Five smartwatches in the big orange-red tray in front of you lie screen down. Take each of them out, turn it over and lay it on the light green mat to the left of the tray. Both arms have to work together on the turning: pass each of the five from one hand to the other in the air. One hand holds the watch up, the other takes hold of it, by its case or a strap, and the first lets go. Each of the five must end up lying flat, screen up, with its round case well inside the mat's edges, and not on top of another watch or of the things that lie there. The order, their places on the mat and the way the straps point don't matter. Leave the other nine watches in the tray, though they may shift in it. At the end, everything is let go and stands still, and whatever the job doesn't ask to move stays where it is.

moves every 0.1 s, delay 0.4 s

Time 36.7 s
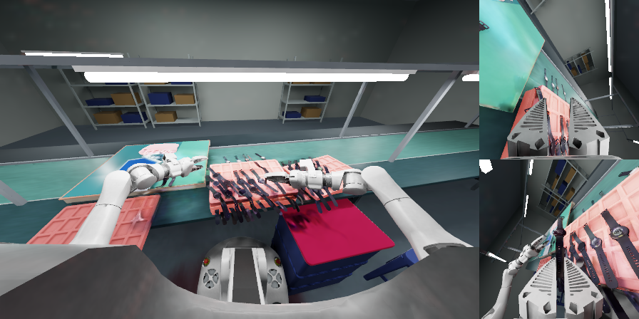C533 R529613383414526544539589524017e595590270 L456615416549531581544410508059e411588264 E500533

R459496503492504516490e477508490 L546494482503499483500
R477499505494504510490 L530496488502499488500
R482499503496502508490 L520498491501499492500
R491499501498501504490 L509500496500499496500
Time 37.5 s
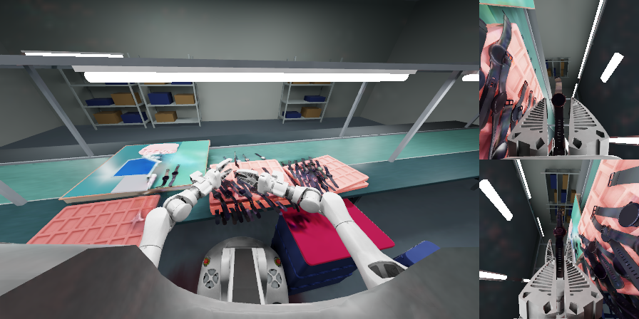C533 R498610385413500550501600500017e574599266 L491610403555500584500400500059e433600249 E500533

R502498502
R502498502
R502498502
R501498501
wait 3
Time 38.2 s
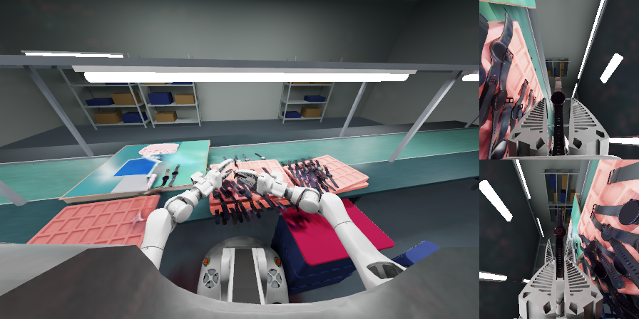C533 R498610385413501550501600500017e574599266 L491610403555500584500400500059e434600249 E500533

L504500506
L507500511
L508500513
L505500508
L504500506
L505501506
L505500507
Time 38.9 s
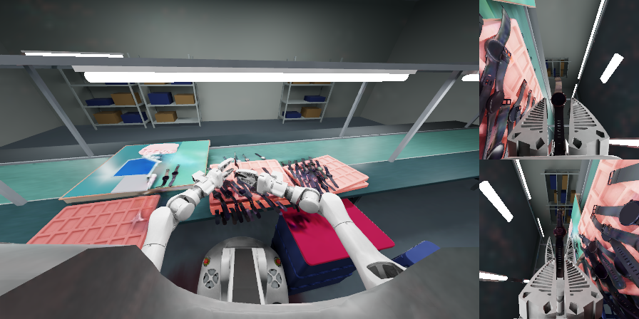C533 R498610385413500550500600500017e574599266 L492610406554500584500400500059e434600251 E500533

L505499507
L505499506
L505500506
L504500505
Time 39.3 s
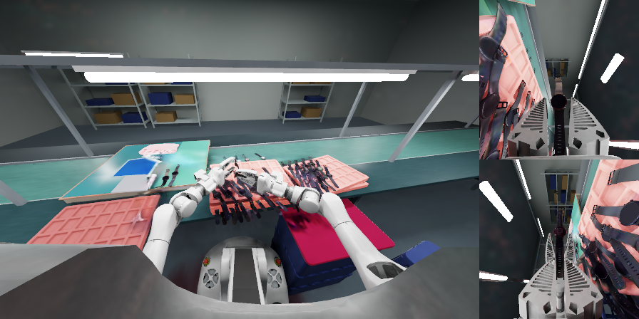C533 R498610385413500550500600500017e574599266 L494610409554500584500400500059e435600254 E500533

L503500503501501500471
L502500501501501500471
L502501500500500500488
L502500500500500500490
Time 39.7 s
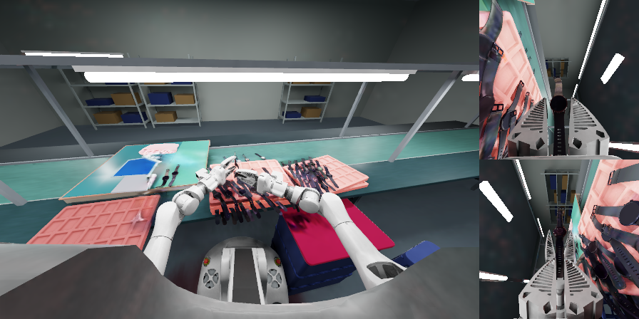C533 R498610385413500550500600500017e574599266 L495610411554500584500400500059e436600256 E500533

L501500500500500500490
L501500499500501500490
hold
hold
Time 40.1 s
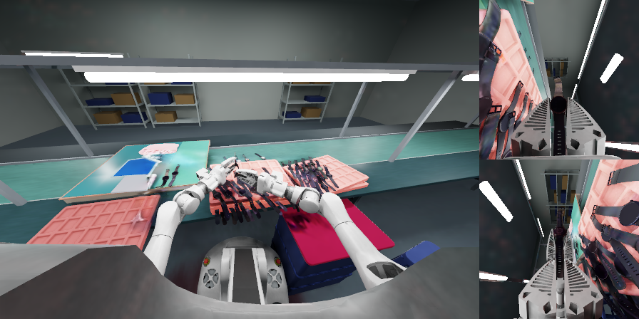C533 R498610385414500550500600500017e574599266 L495610411554499584499400500042e436600257 E500533

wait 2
R500500499500500500523
R500500499500500500523
R500501500500500500517
hold
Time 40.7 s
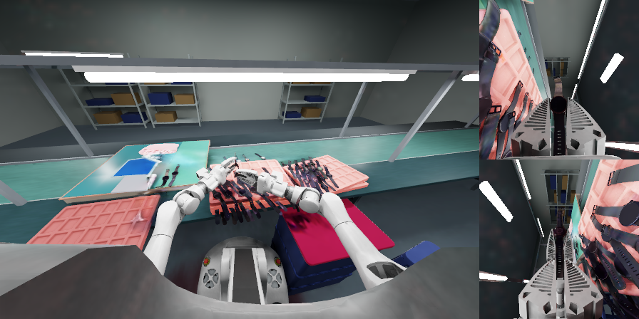C533 R498610385414500550500600500017e574599266 L495610411555500584500400500042e435600257 E500533

hold
hold
hold
R504501497 L495500500500499501490
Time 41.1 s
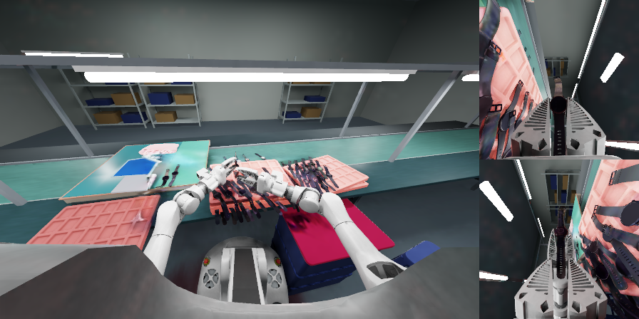C533 R498609385414500550500600500038e574599266 L496610411555500583500400500042e435600257 E500533

R508500495501500498500 L492500499500499503490
R515501493502499494500 L481501500499500507490
R520502492502499490500 L473502501498501510490
R527502492504499486500 L461501503497501515490
R530503491505498483500e534492494 L453502506496501519490
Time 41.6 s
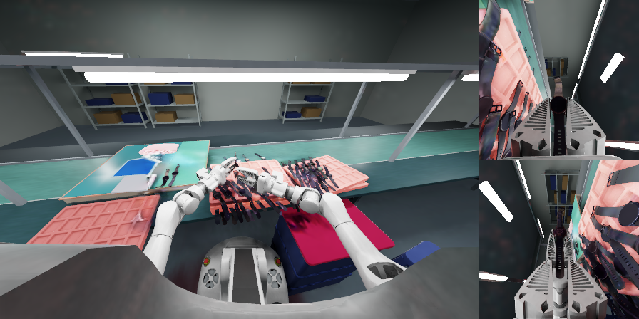C533 R500610385414501551501600501038e575599265 L494610411555500584501400500042e434600257 E500533

R533505495506497480500e538488499 L444502510496502523490
R535507499507498477500 L440502512496502526490
R535506502507498475500 L436502515496502527490
R534505502507497475500 L436503515496502527490
